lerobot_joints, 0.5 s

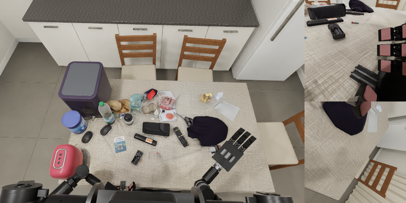R joints 96 -77 -132 -110 -91 86 64, 358 -476 277, 94 2 -33, 2 -100 0, 117, tips -37 84 167, 69 210 227, 65 238 202, 64 257 170. L joints 77 62 134 87 74 80 152, 110 183 18, -29 -14 -95, -15 98 -10, 55, tips -24 -98 159, -25 -153 166, -31 -175 143, -31 -194 116. Camera 79 -17 1371, 47 1 -88, 3 -100 0
{"right_j1.pos": 95.6, "right_j2.pos": -77.3, "right_j3.pos": -132.4, "right_j4.pos": -110.1, "right_j5.pos": -91.5, "right_j6.pos": 85.8, "right_j7.pos": 63.8, "right_grip.pos": 100, "right_thumb_x.pos": -37.3, "right_thumb_y.pos": 84.3, "right_thumb_z.pos": 166.9, "right_index_x.pos": 68.7, "right_index_y.pos": 210.2, "right_index_z.pos": 226.8, "right_middle_x.pos": 64.9, "right_middle_y.pos": 238.1, "right_middle_z.pos": 202.1, "right_ring_x.pos": 64.4, "right_ring_y.pos": 257.1, "right_ring_z.pos": 169.6, "left_j1.pos": 76.8, "left_j2.pos": 61.7, "left_j3.pos": 134.3, "left_j4.pos": 86.8, "left_j5.pos": 73.9, "left_j6.pos": 80.4, "left_j7.pos": 152.5, "left_grip.pos": 45, "left_thumb_x.pos": -23.8, "left_thumb_y.pos": -97.6, "left_thumb_z.pos": 158.6, "left_index_x.pos": -24.6, "left_index_y.pos": -152.7, "left_index_z.pos": 166.2, "left_middle_x.pos": -30.8, "left_middle_y.pos": -175.5, "left_middle_z.pos": 143.0, "left_ring_x.pos": -30.7, "left_ring_y.pos": -194.2, "left_ring_z.pos": 115.7}

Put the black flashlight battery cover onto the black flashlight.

{"right_j1.pos": 95.6, "right_j2.pos": -77.3, "right_j3.pos": -132.4, "right_j4.pos": -110.1, "right_j5.pos": -91.5, "right_j6.pos": 85.8, "right_j7.pos": 63.8, "right_grip.pos": 100, "right_thumb_x.pos": -37.3, "right_thumb_y.pos": 84.4, "right_thumb_z.pos": 166.9, "right_index_x.pos": 67.9, "right_index_y.pos": 210.1, "right_index_z.pos": 226.7, "right_middle_x.pos": 64.8, "right_middle_y.pos": 238.1, "right_middle_z.pos": 202.1, "right_ring_x.pos": 63.5, "right_ring_y.pos": 256.9, "right_ring_z.pos": 169.6, "left_j1.pos": 75.7, "left_j2.pos": 61.4, "left_j3.pos": 136.4, "left_j4.pos": 86.0, "left_j5.pos": 72.7, "left_j6.pos": 79.1, "left_j7.pos": 153.3, "left_grip.pos": 44, "left_thumb_x.pos": -24.2, "left_thumb_y.pos": -97.5, "left_thumb_z.pos": 158.6, "left_index_x.pos": -24.7, "left_index_y.pos": -152.5, "left_index_z.pos": 166.0, "left_middle_x.pos": -30.6, "left_middle_y.pos": -175.6, "left_middle_z.pos": 143.1, "left_ring_x.pos": -30.8, "left_ring_y.pos": -194.0, "left_ring_z.pos": 115.5}
